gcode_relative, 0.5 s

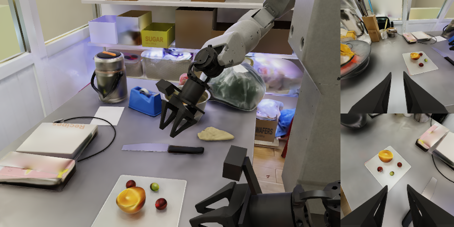R 443 96 160, 47 47 -75, 71 -71 -1, 44. L 336 432 216, 89 -22 -41, -25 -97 0, 27. Camera 329 766 580, 14 -87 -48, -99 -16 -1

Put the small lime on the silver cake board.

T1 G91 G1 X-1.3 Y0.7 Z-1.3 A0.2 B0.0 C0.0 S44.9
T2 G91 G1 X0.0 Y0.0 Z0.0 A0.0 B0.0 C0.0 S27.8
